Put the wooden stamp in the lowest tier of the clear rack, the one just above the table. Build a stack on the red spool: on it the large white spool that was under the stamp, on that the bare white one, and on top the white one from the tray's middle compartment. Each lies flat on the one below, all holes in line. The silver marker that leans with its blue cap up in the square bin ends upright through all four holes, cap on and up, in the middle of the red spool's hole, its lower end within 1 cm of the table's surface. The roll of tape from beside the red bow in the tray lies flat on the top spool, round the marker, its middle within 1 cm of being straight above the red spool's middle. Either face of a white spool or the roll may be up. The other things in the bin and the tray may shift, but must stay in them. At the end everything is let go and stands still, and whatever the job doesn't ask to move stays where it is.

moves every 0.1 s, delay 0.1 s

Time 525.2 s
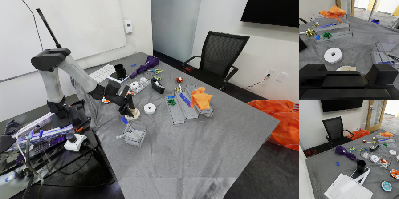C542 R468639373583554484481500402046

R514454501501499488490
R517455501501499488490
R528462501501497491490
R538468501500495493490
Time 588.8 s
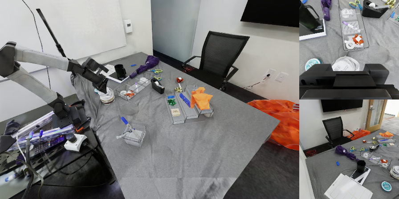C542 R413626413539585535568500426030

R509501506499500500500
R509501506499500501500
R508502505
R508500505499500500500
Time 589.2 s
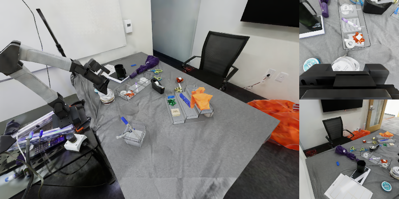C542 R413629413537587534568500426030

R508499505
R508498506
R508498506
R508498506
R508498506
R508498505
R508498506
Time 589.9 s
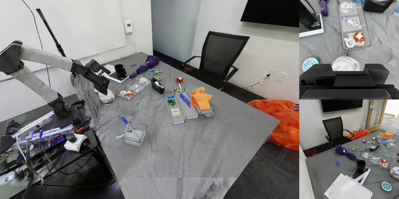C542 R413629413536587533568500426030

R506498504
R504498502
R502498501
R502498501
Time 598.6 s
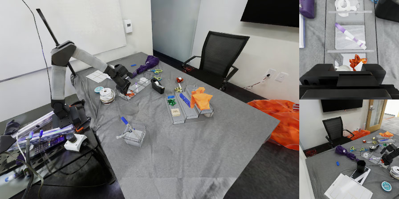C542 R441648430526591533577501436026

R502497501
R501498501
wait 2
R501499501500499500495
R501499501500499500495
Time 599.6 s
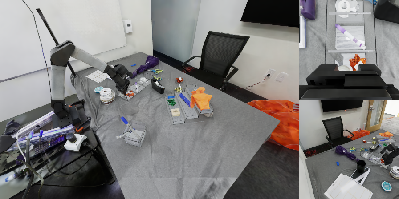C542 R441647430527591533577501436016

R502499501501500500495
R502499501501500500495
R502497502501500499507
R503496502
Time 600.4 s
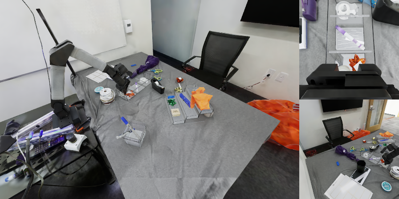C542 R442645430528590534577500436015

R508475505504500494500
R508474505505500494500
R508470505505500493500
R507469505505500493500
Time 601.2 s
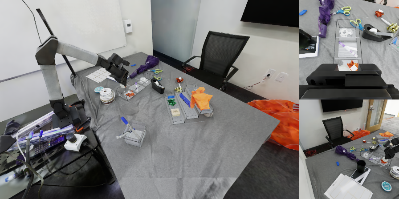C542 R446626433541581543576495435015

R488469491503501496500
R475477483501502500500
R474490482499503503500
R470499479497504505500
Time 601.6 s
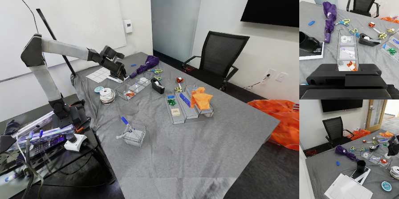C542 R443613431547575546576493435015

R467505476496504506500
R460506472496504507500
R472504481498503505500
R472504482498504505500
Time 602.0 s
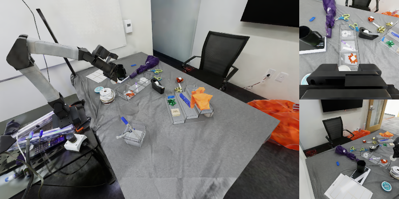C542 R433611424545578542573494432015

R468507479497504506500
R461509473496504508500
R472507481497503506500
R472507481497504505500
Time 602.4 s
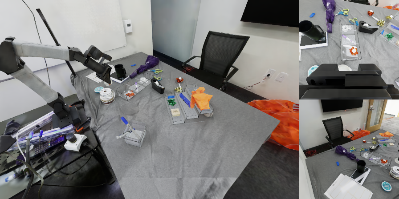C542 R424609417543581539571496430015

R468509478497504506500
R460511473496504508500
R472509482497503506500
R472510483497503505500
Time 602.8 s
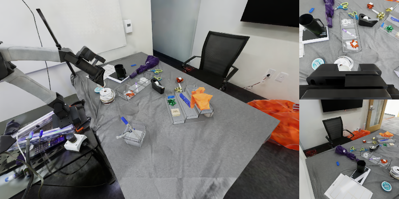C542 R414609410541584536569497428015

R468513480497503506500
R461514476496503508500
R473511484497503506500
R482516491497503506500
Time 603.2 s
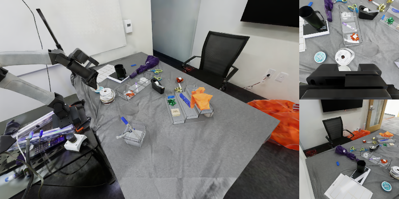C542 R405609403539586534567498426015

R485523494495503508500
R493525500495503508500
R501521505496502507500
R506519508496502506500
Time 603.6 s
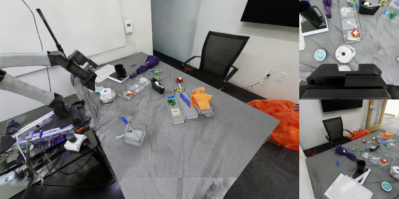C542 R402612402537587531566499425015

R506516508497501505500
R507511508498501504500
R507508507499501503500
R508505508
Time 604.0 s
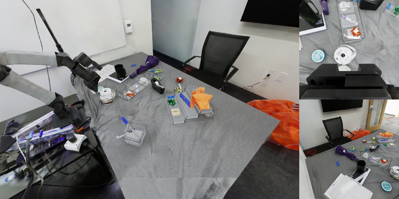C542 R404617404534590529565500424015

R509503509
R510502510
R509503509
R507503508
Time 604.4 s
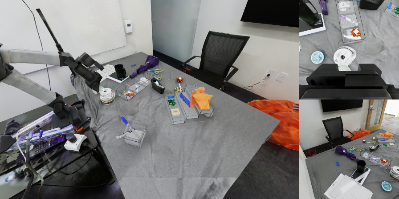C542 R406617406533590528565500424015

R504502506
R503502505
R503501505
R503501505
R503502505
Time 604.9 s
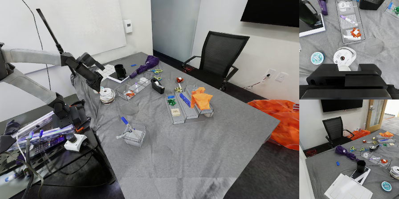C542 R406618406533590528564500423015

R502502503
R501501502
hold
hold
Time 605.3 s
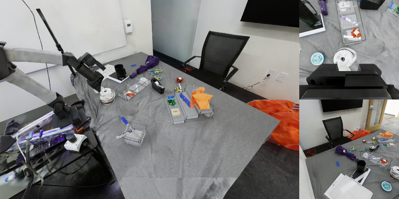C542 R407618407533590528564501423015

hold
hold
R503501503500499499500
R505501505
R510502511502498497500
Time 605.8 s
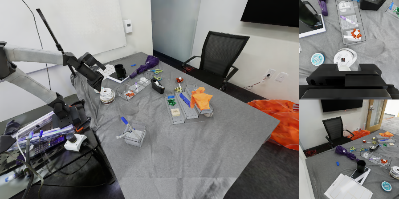C542 R408618408533590529565501424015

R514503516503498496500
R510502512502498497500
R508505509
R508505509500498499500
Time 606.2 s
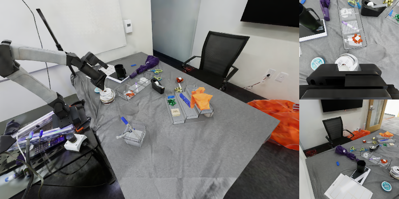C542 R412619412536588532566500425015

R508505509
R504507504
R502509501498499501500
R500509500498499502500
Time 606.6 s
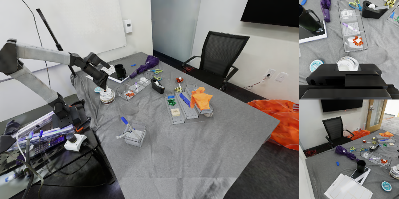C542 R414621415536587533567500425015

R498511498497499503500
R498509498497499503500
R498509498498500503500
R499507499
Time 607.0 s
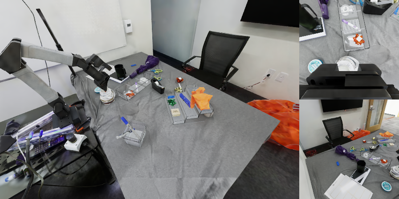C542 R414624415533589530567500425015

R499506499498499502500
R499504499
R499503499
R499501499
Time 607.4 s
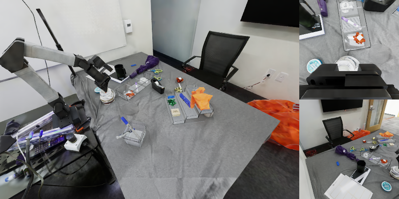C542 R414625415532590529567501425015

hold
R499501499
hold
R499501499
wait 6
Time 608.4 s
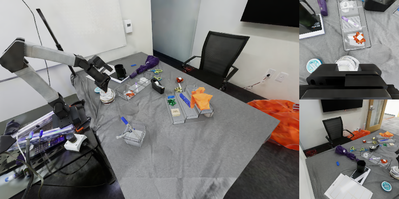C542 R414626415531590529567500426015

hold
R499500500500500500514
R499499500500500500506
hold
R500499499501501499495
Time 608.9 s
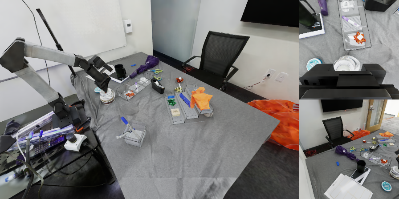C542 R413626415531591529567500426022

R501496500
R501493500502501497500
R503484502505501494500
R504474503507501491500
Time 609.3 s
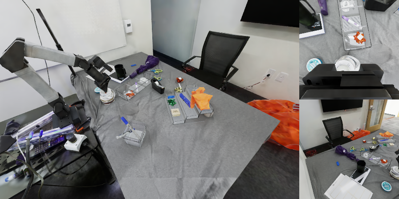C542 R413625415532590529567500426021

R505466503509501489500
R504464502509501488500
R505465496509500487500
R507467490508500485500
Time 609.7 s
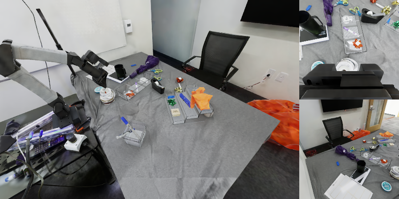C542 R415615416541583537567499426021

R511477476504498484506
R514490463499498484506
R511502460496497488500
R510506461494495489506
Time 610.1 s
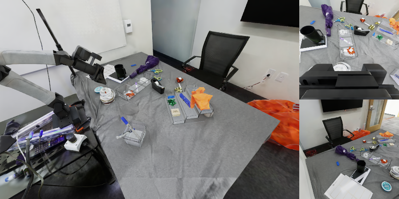C542 R420605409557572541566490425027

R511505461493494488506
R512505459492494487500
R507505471494494491500
R507506471493493491505
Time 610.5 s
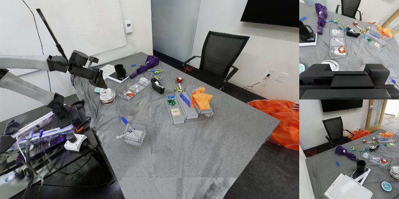C542 R426604396566566537564477427034

R509506469493493490505
R511507461491493488500
R505507473493493492500
R505507474492492493506
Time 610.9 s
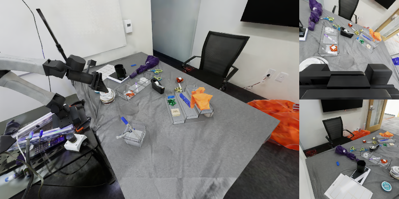C542 R431604385572560533562464430039

R508506472491492491506
R511507464490492489500
R505510476492492494500
R505512477491491495500
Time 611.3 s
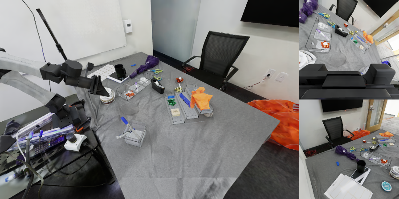C542 R436602374578555530559451436045

R508513474490490494500
R511513465488491492500
R505514478491491496500
R505515480491491496500
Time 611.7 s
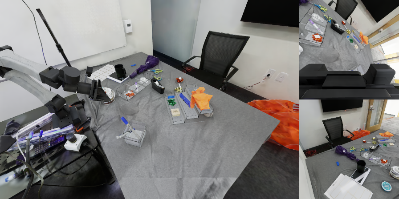C542 R440603363581551528557440445045

R508514476491490495500
R509515470490492495500
R504513481493492497500
R505509487495494496500
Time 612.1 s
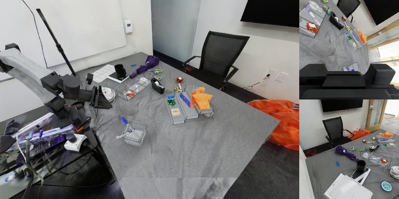C542 R444606353582550528558433454045

R506506487496496496500
R505508485497498498500
R503509487
R504504488498499498500
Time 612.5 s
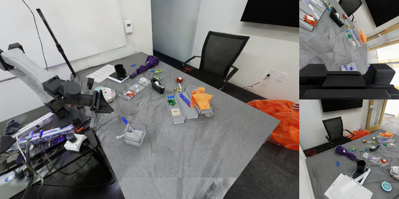C542 R446609349582550528557429458045

R505501489498499497500
R504498492498499497500
R504498493
R504498492500500498500
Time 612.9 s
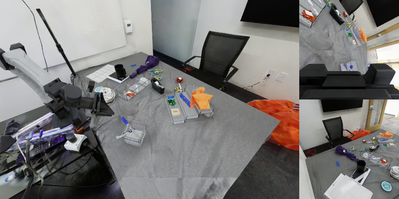C542 R447610347582550528557428460045

R505500490500501498500
R504500490
R503499493
R502498495
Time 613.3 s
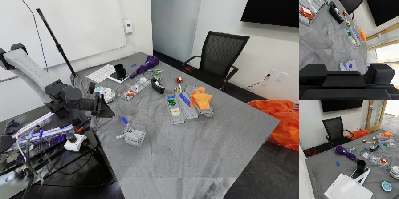C542 R448611345582550527557428460045

R502496496
R502496496
R501497497
R501497497
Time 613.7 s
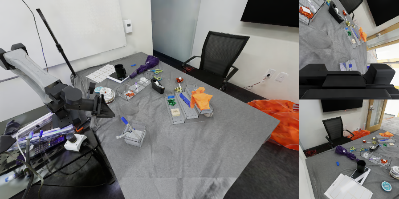C542 R448611344582550527557428460045

R501498498
hold
hold
hold
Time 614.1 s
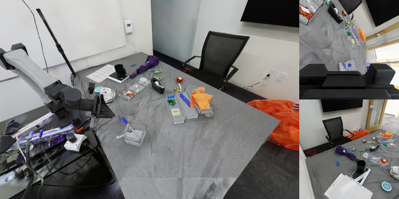C542 R448611344583549527556427460045

hold
R503502499
R506504499
R513510499
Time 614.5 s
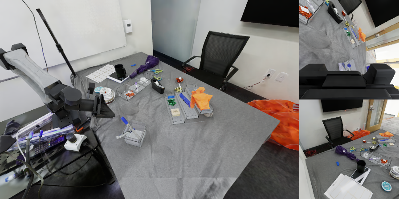C542 R449611343583548527555427460045

R518515500
R521518499501502501505
R519518502501502502505
R515516501501502503500
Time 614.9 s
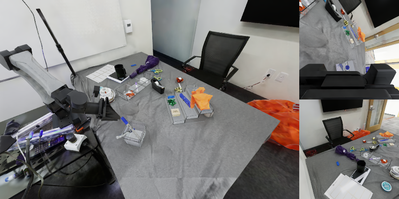C542 R455614342584547527554425461048

R512513501501502503500
R510511500501502502500
R509510501
R507509502
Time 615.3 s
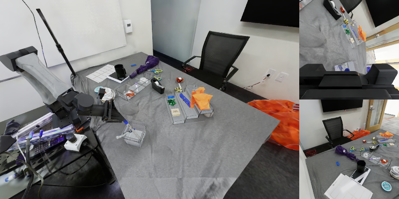C542 R460618341584547527554426461050

R506508503
R506508503
R506508502
R504508502
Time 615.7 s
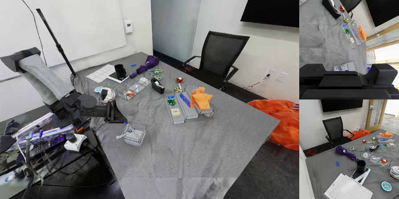C542 R462619341584547527554426461050

R503507502
R502505502
R502504503
R501504503
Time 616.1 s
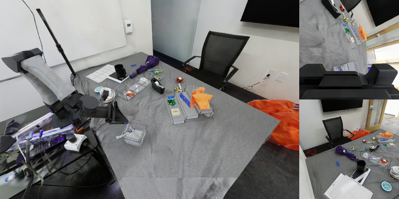C542 R463621341584547527555426460050

R500504503
R500504503
R500504503
R500504502
R499503501
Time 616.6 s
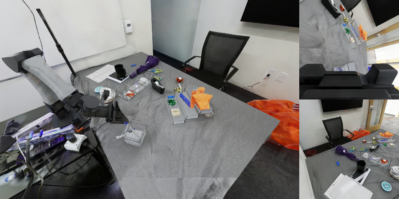C542 R463621342584548527555427460050

hold
hold
hold
R499500500500500500495
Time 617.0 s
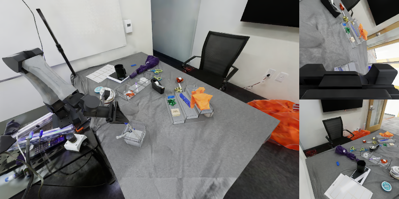C542 R463621342584548526555427459050

R499500501500500500495
R499500501500500500490
R499501500500500500490
R499501500500500500490
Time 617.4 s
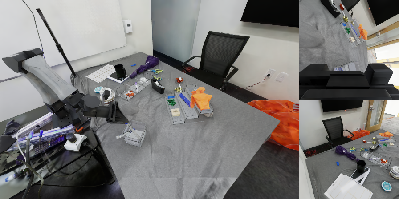C542 R463621342584548526555427459035

R499501500500500500490
R498501501500500501490
R498502501500500501490
R499501500500500501490
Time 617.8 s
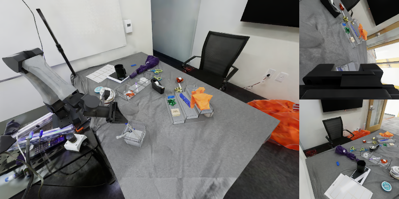C542 R464621342584548526555427459018

R498501501500500501493
R499501501500500500495
R499501501500500500495
R498497501500500500505
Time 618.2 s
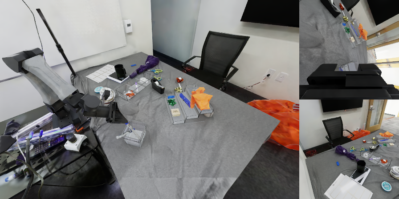C542 R464621342584548526555427459014

R497494502
R495485503
R494476504
R495467505
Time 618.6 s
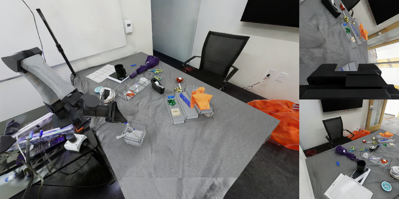C542 R462621343583550526556428459014

R497460504499500497500
R500452503500500496500
R503446501501500496500
R506437499505501497500
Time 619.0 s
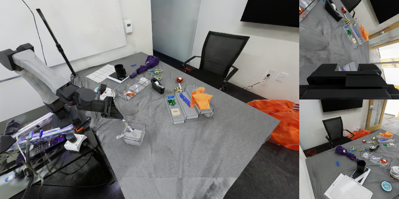C542 R458614345580554527560432457014

R508430498508501498500
R509424499511501497500
R508423500513501497500
R497434507515505497500
